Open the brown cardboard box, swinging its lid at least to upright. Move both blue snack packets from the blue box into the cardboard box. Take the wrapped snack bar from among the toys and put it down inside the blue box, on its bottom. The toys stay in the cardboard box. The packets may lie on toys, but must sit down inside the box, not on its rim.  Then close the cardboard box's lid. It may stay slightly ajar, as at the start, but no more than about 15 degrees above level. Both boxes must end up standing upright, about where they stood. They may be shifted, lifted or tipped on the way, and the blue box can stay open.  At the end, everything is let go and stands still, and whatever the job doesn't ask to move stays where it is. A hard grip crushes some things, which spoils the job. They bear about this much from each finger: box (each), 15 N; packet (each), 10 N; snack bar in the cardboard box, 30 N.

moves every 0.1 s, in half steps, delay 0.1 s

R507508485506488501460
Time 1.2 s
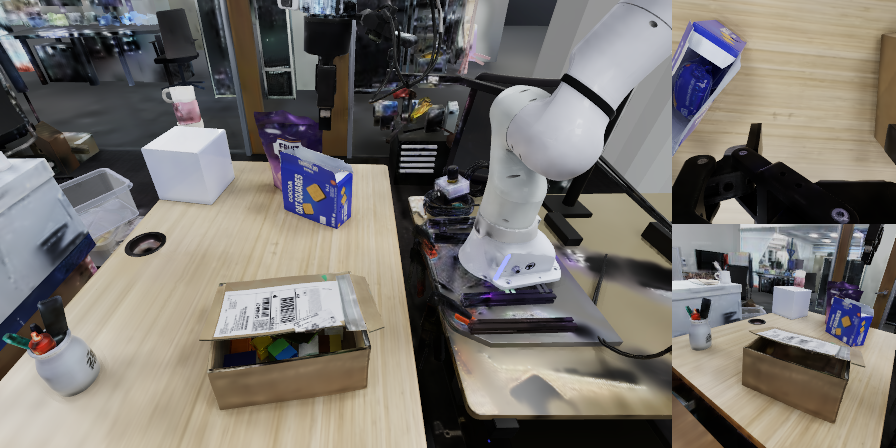C537 R492562400495600496502496400088e615485398

R514518471512474500460
R531540435529442502460
R547556407543416506460
R559570383554394508460
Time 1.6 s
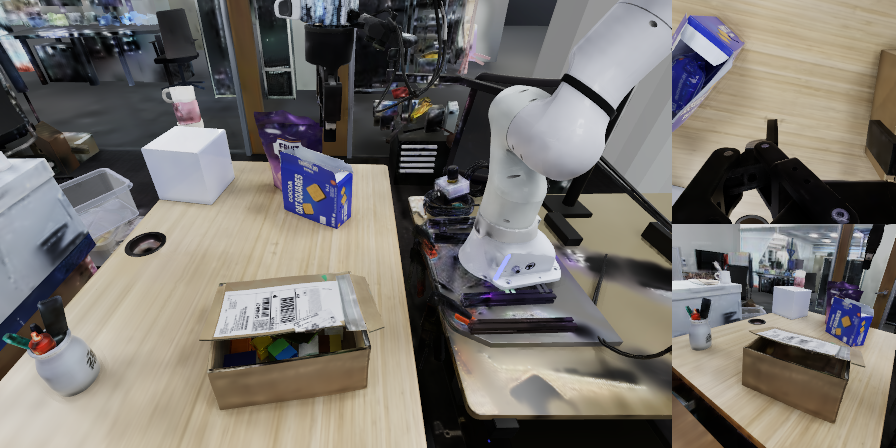C537 R494567392497600504523505403058e616485398

R570576374557382510460
R570576376559378511460
R568574380559376511460
R562574386561376508469
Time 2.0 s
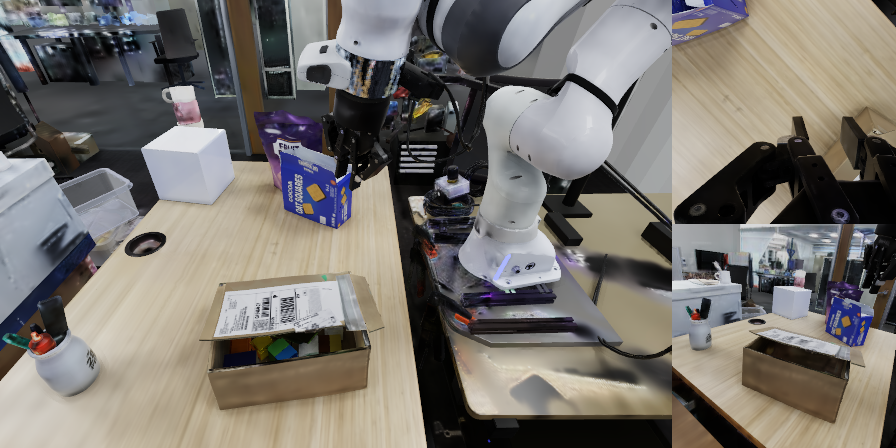C537 R503578373487596525568527432026e620487400

R557574387564378503478
R550576390570382497487
R541580389576386491500
R535586383579390486500
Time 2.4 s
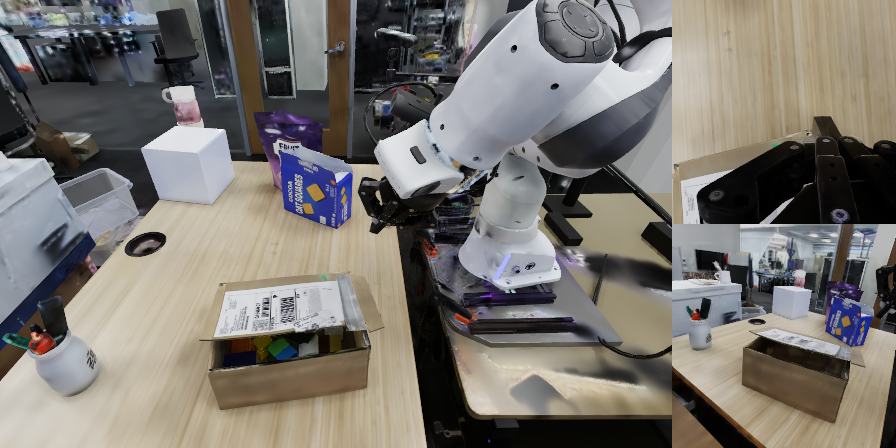C537 R515591354461581544591541504000e618486399

R532590376582392483500
R531590371581396480500
R533588367581402480500
R526570391567424483500
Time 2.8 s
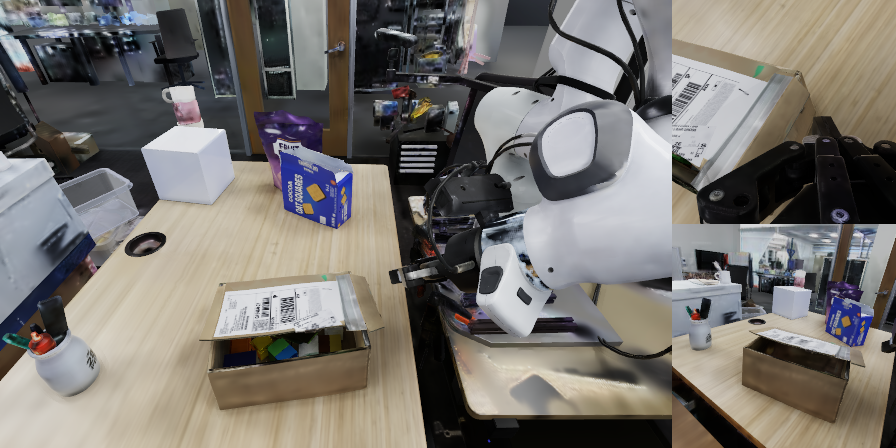C537 R520602340441566547576525559000e607483390

R518556410552444485500
R504534441532468490500
R493516465518484494500
R489502479508494498500
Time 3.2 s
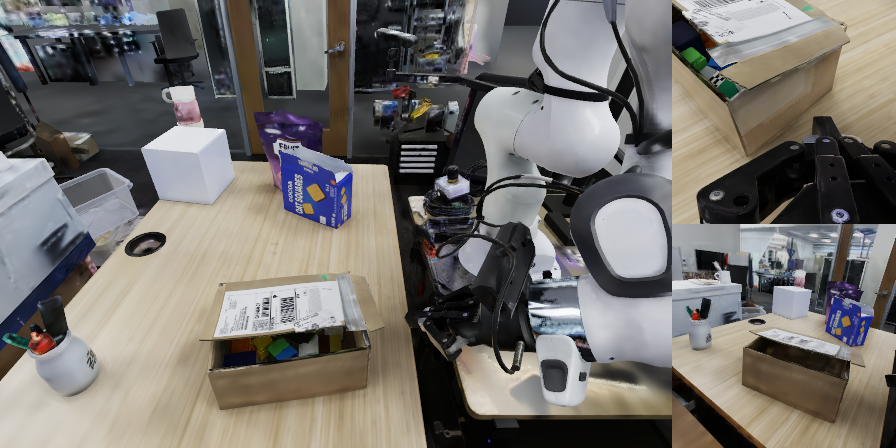C537 R524610329432558544556503583000e589482379

R489492488506496501500
R488488493
R488486493
R492490495
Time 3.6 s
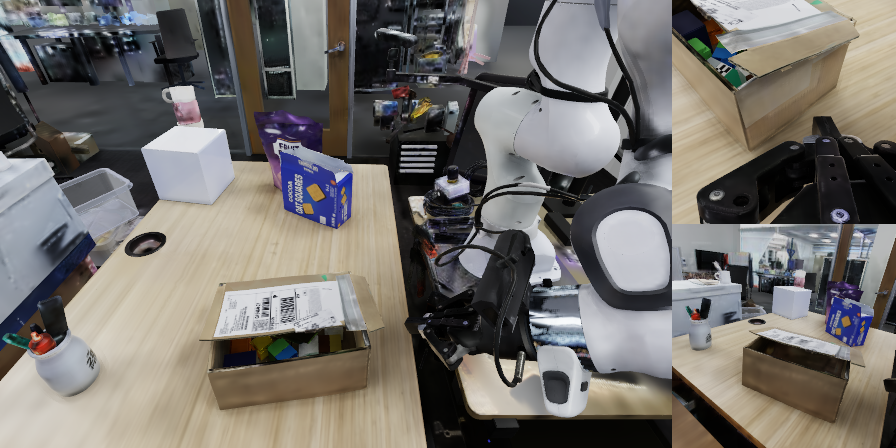C537 R524611328431558544554501584000e585483377

R493496496
R497500498
hold
hold
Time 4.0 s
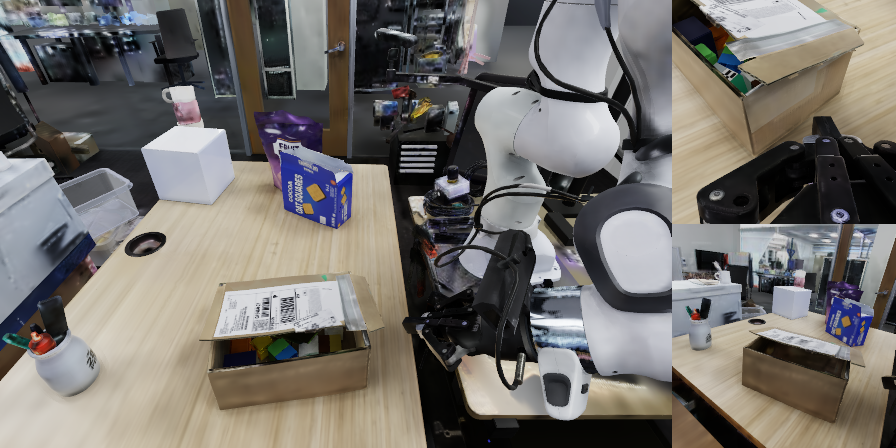C537 R523610327431557544554501584000e585483377

hold
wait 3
R494506501
R488512500
R472528499
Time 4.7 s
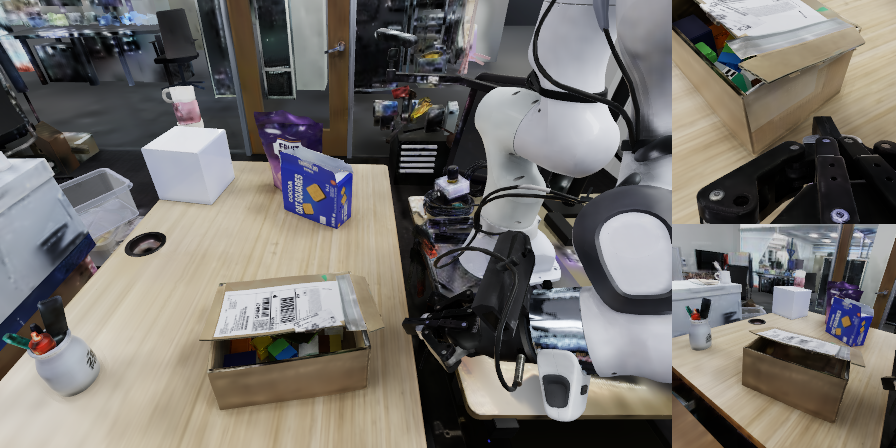C537 R522610327430557544554500584000e583483376

R460544496
R451548495
R447550495
R454532495498504496500
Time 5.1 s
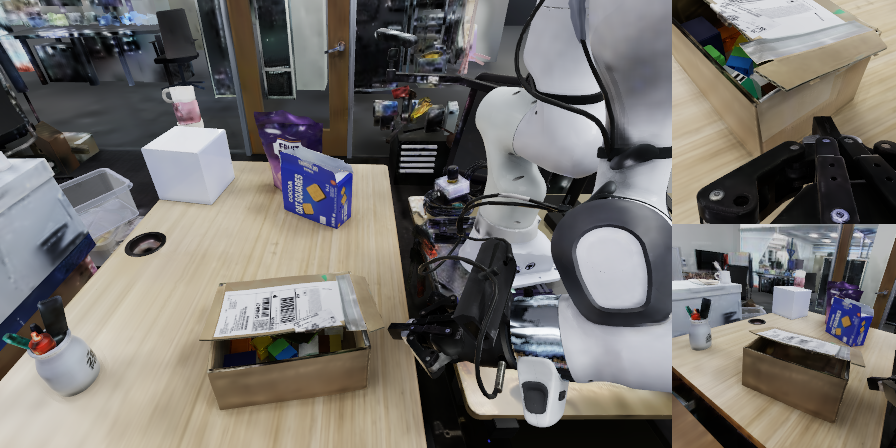C537 R515614327429556543552500585000e576485374

R463514496
R477484495
R488462497
R493438507
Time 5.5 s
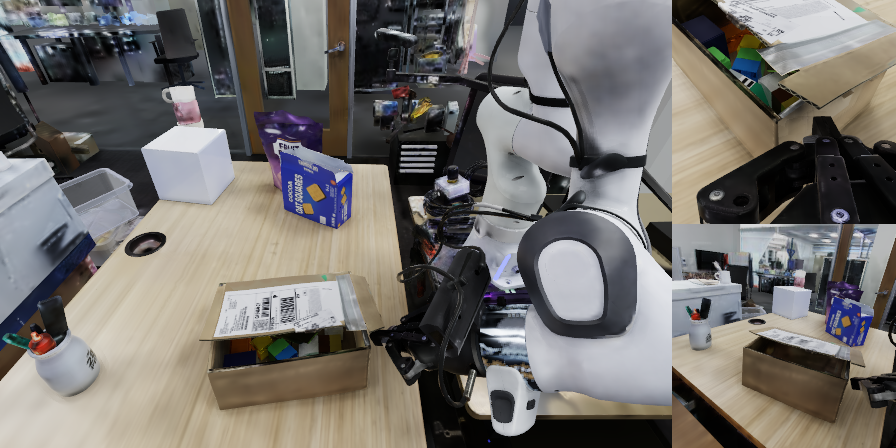C537 R510615325430557544554500584000e572486374

R496418518
R495396535
R492384551
R488382575
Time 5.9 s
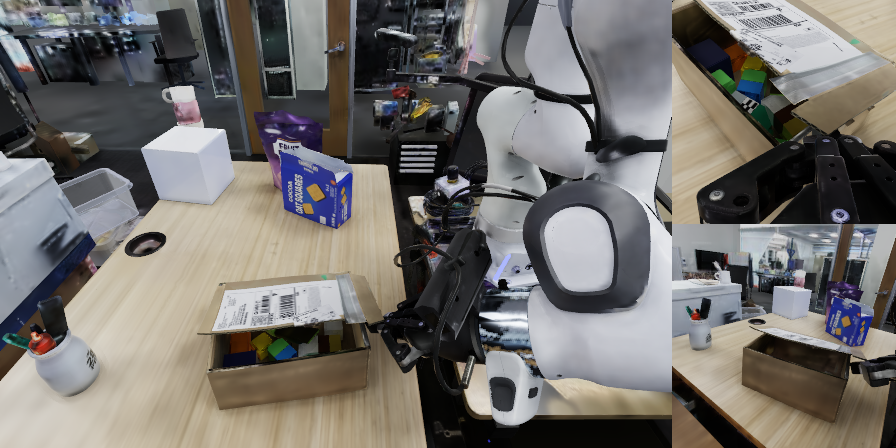C537 R508604327432557546555498584000e583483378

R484386594493498503500
R484402613493496503500
R487418622492496502500
R493444625492496502500
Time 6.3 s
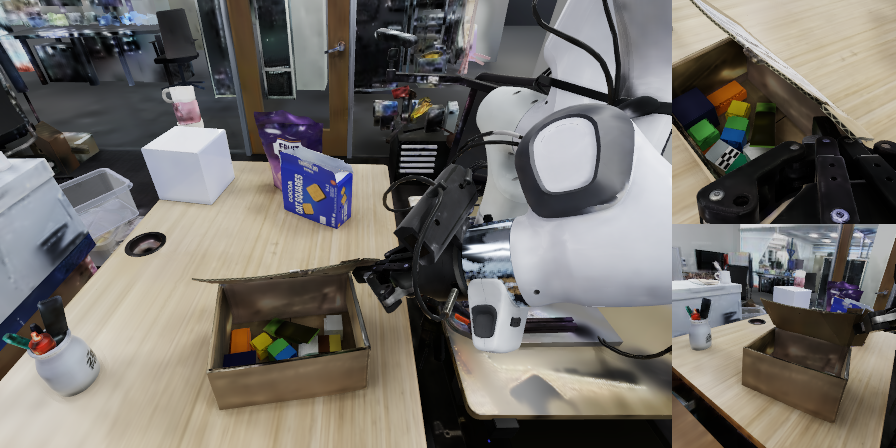C537 R503589341432556547555497583000e604483388

R497462626490496501500
R502484614491496499500
R505498602491494499500
R506504574491494499500
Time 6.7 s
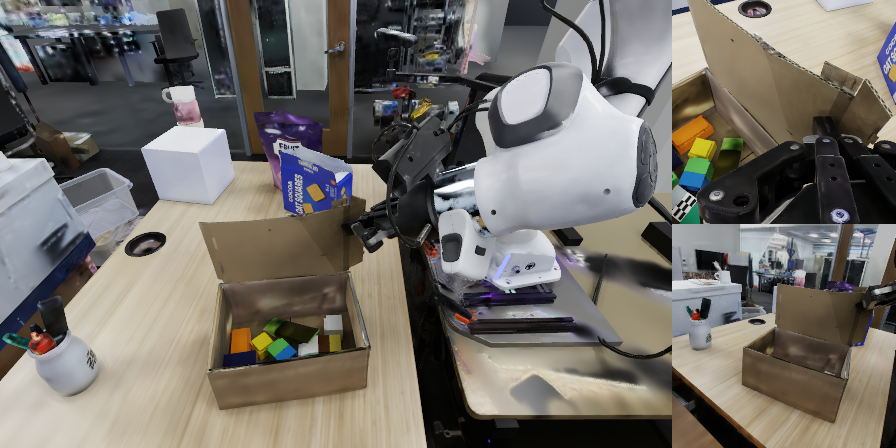C537 R501585357432556548556497583000e617485396

R508508552490492501500
R507506526490492501500
R507504511492494502500e526514530
R506502501493494500500e516510527
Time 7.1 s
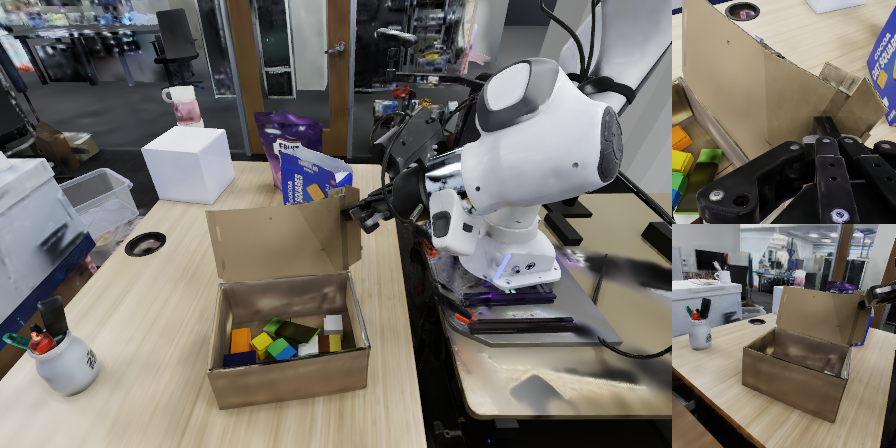C537 R501586366432555547556498583000e623488401

R505504496491494499500
R506504494491494499500
R509506494491494499500
R508504495493496500500
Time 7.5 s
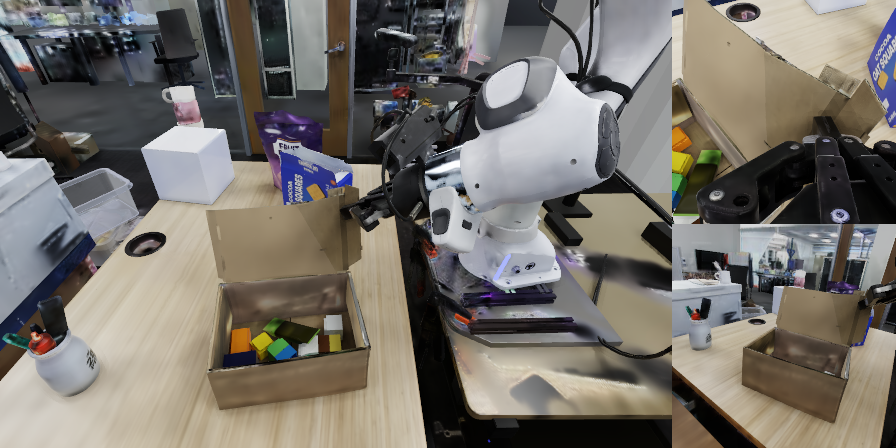C537 R501586365431556546555499584000e624488402

R507502497
hold
hold
hold
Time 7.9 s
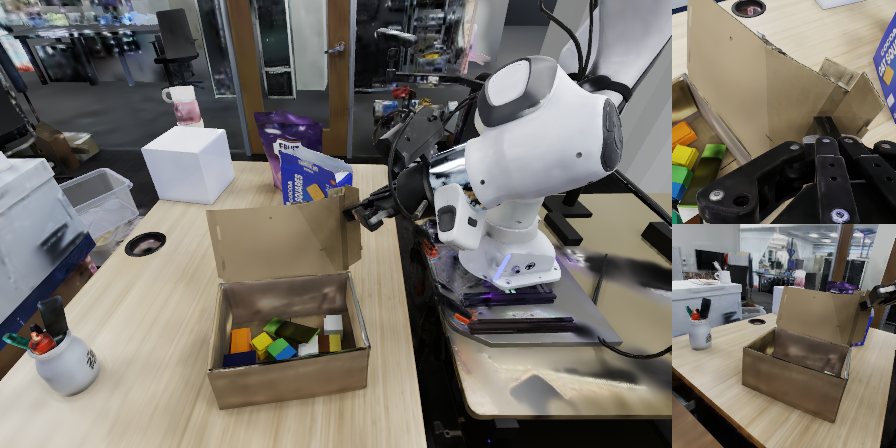C537 R501586365430557544554501584000e625489404

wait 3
R498500480499500494500
R500500462496500491500
R493508420485500474540
R487520386476502459540
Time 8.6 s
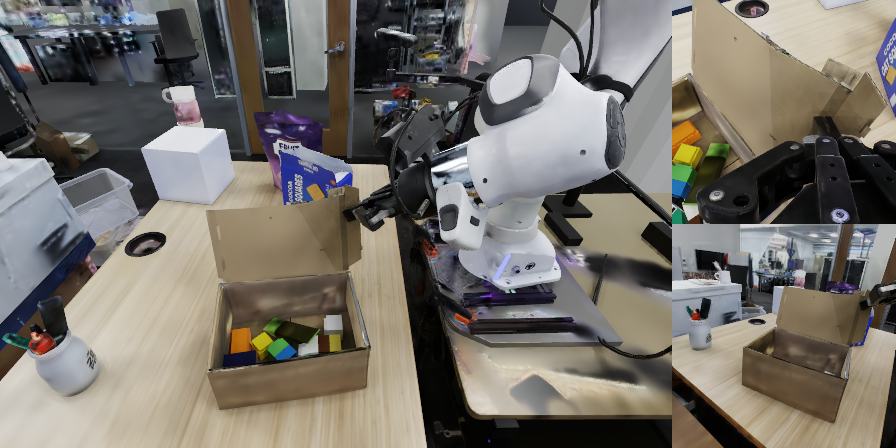C537 R502585363430558542553502585001e624488404

R462554372463502434540
R437588374455504418537
R416618389448504406529
R404636397448504402520
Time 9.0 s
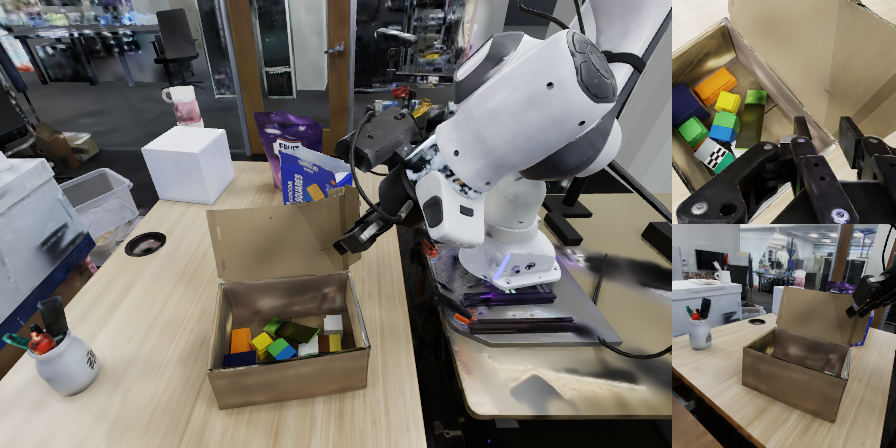C537 R497592346455586524553504585036e606483400

R414622415458502420512
R428602427468500438500
R456568442484498462500
R479540454490498478500
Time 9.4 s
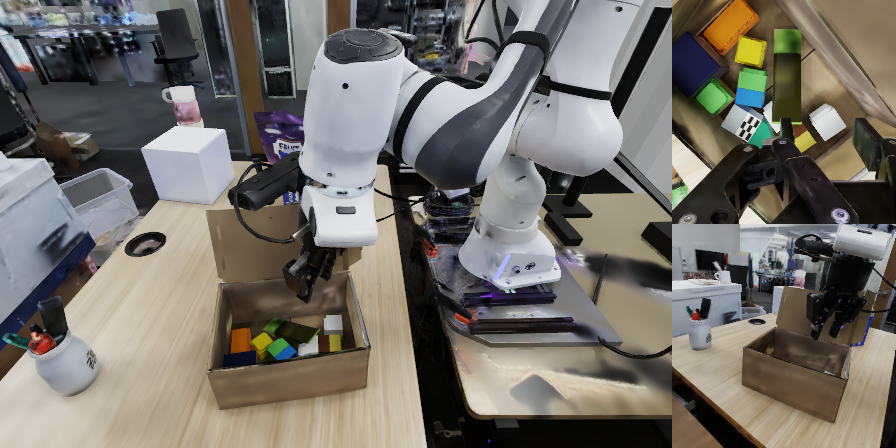C537 R486606338487599506556502583048e582481392

R494518464496498488500
R504506474498498492500
R507502481499498494500
R507504485500500493500
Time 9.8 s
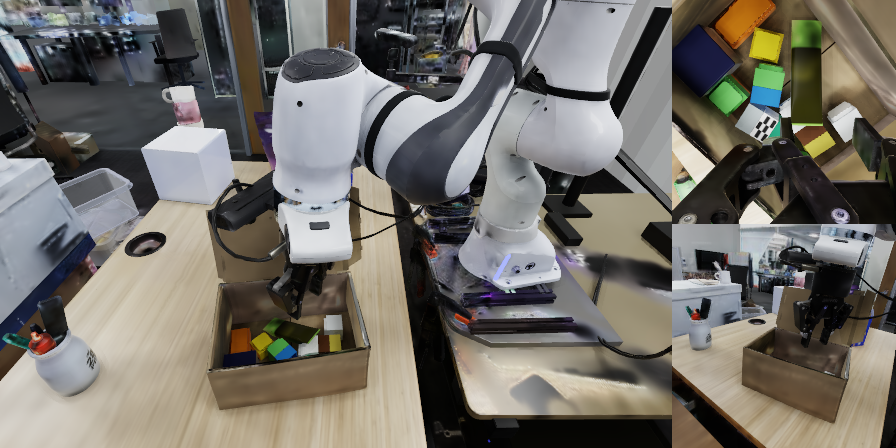C537 R484608335490599505555502583048e576482388

R506504490500500493500
R505506496501500494500
R501504498
hold
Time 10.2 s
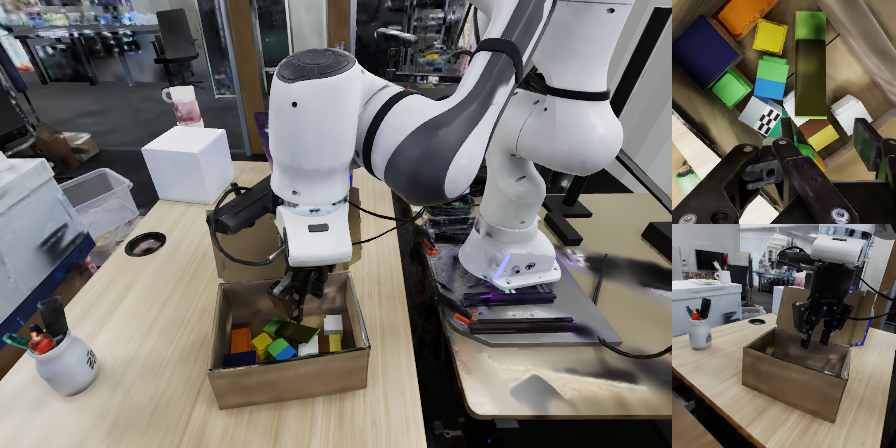C537 R485608334492600504555501583048e575482388

hold
hold
hold
hold
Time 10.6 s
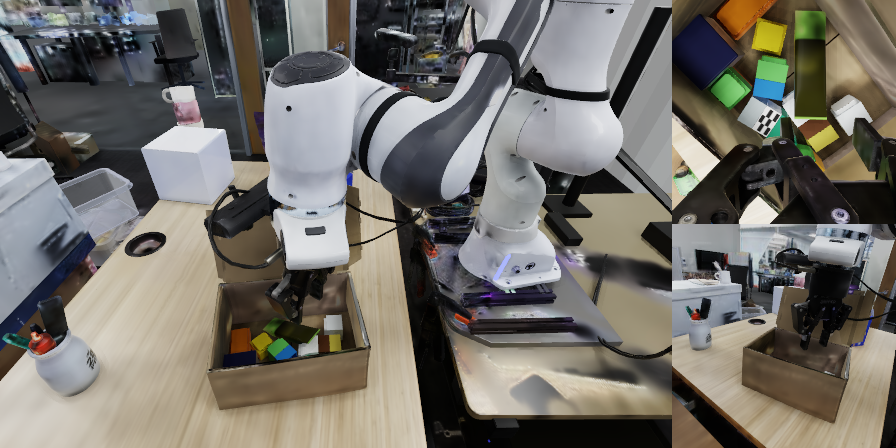C537 R485609334493600505555500583048e574482387

hold
R502508501
R502518501
R501542503
R498564503499502502500
R493582503
R491592504498504503500
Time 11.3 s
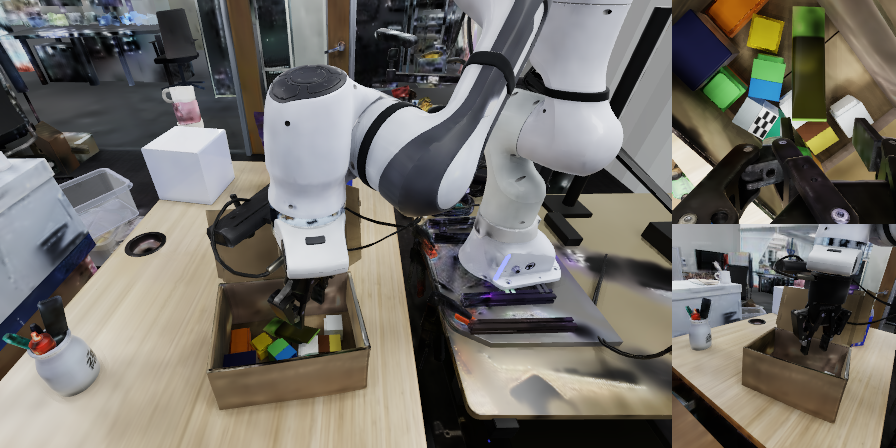C537 R486615334494600505555498584048e570483385

R487588506498504503500
R486582508499504506500
R486562508499504506500
R486546508499504506500
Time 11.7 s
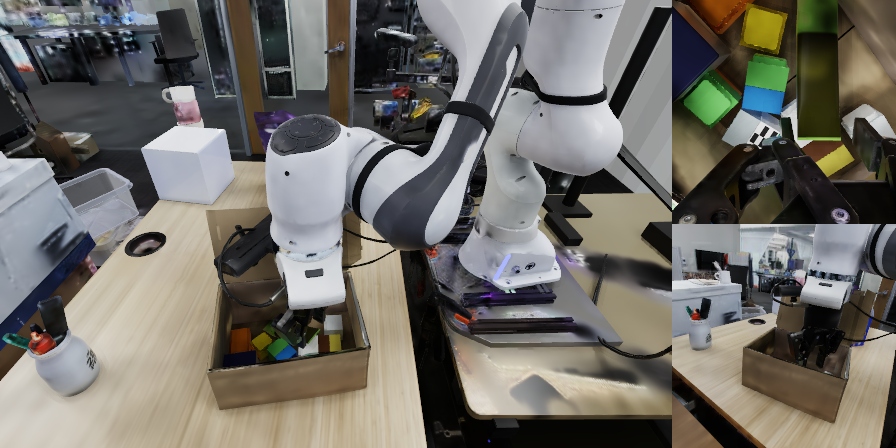C537 R485627334496600505555498583048e564486381

R487526509499504509500
R487512506499504509500
R487504506499502509500
R489502507499502509500
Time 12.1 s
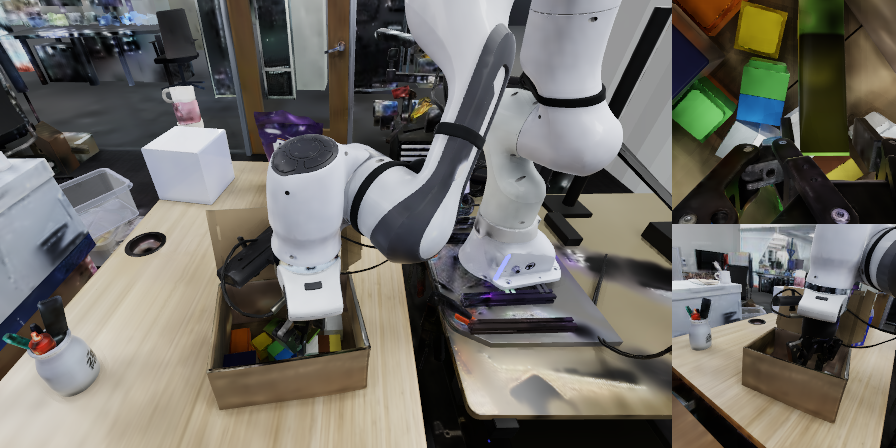C537 R485630334496600505556498583048e561487380

R489502507499502509500
R489502507499502509500
R493504507
R499504506
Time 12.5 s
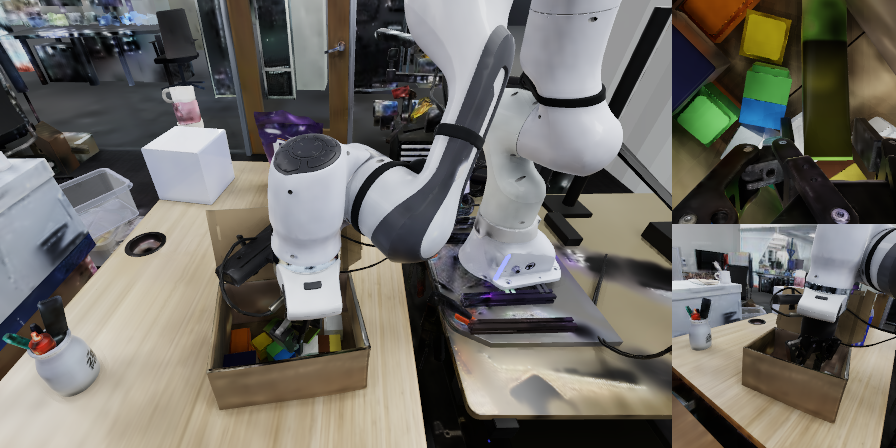C537 R484629334493600505556500583048e561487380

R501504506
R504502505
R504502505
R504502505
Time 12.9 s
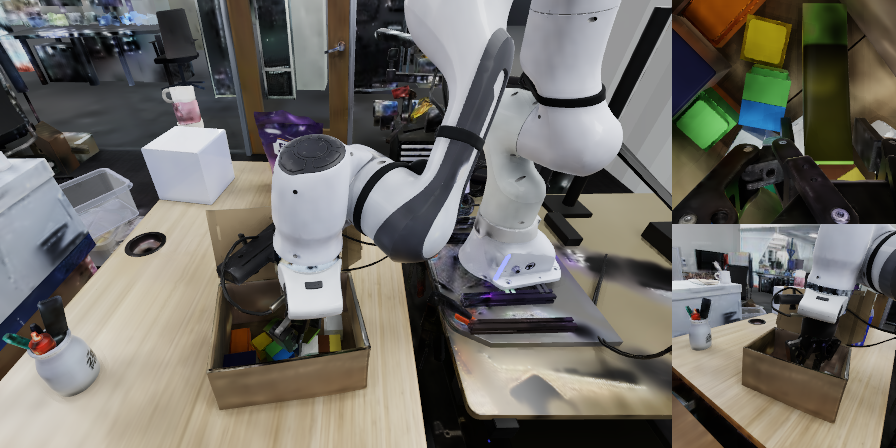C537 R483630334492600505557501582048e561487380

R504502505
R506502506
R506502509
R506500509501500498479
R507500507501500498479
R506500506501500498481
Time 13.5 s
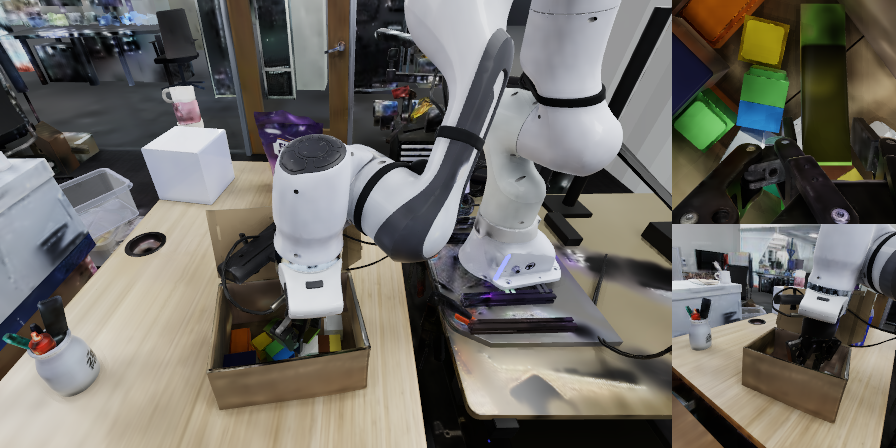C537 R484630335492600505557501582041e561487380

R503496502501500498490
R503496499
R503496499
R503496499
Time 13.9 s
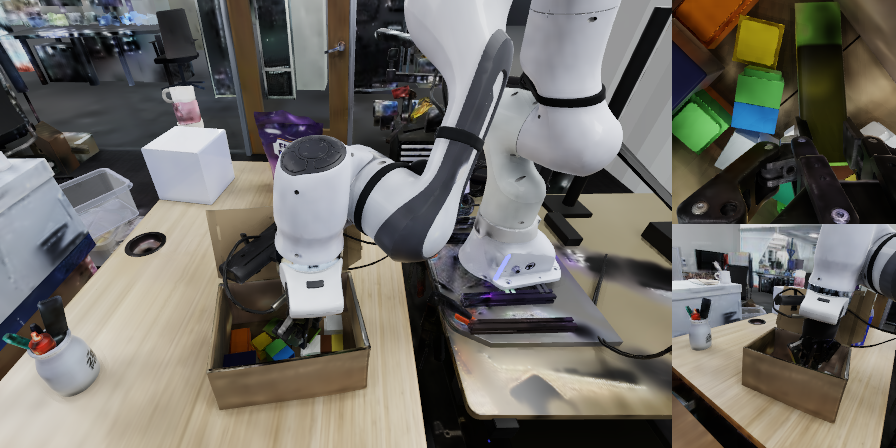C537 R484630335492600505557500582027e561487380

R503496499
R503496499
R503496499
R503496499
R503496499
R503496499
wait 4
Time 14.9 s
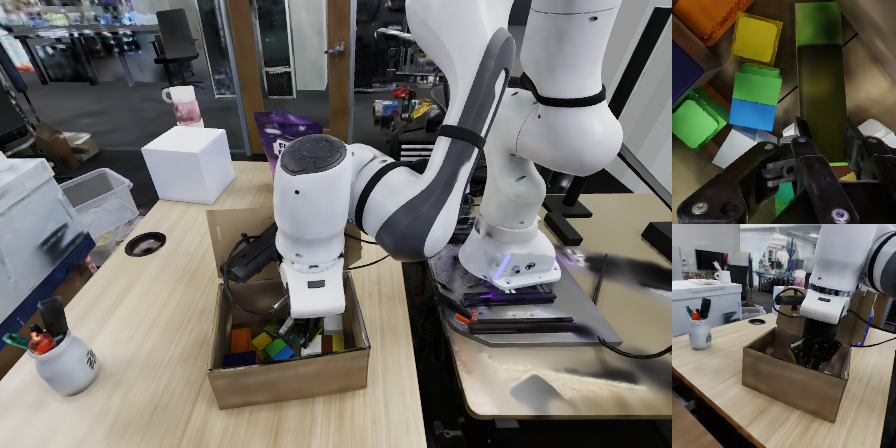C537 R485630335493600506557500582027e562487380

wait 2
R498490499
R499480497
R503452495501500503500
R505428492501500506500
R506390490510500518500
